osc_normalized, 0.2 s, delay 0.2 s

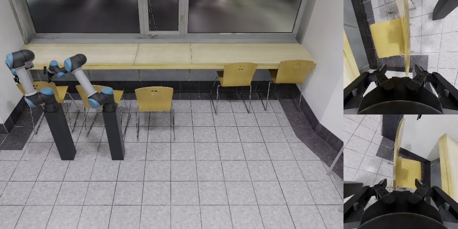R 388 439 112, 24 50 -83, 91 18 37, 85. L 367 744 115, 28 2 -96, -96 9 -27, 85. Camera -2283 -935 1819, 77 0 -64, 0 -100 0

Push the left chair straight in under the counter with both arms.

[0.027, 0.004, -0.029, 0.000, 0.000, 0.000, -1.00, 0.026, -0.001, -0.030, 0.000, 0.000, 0.000, -1.00]
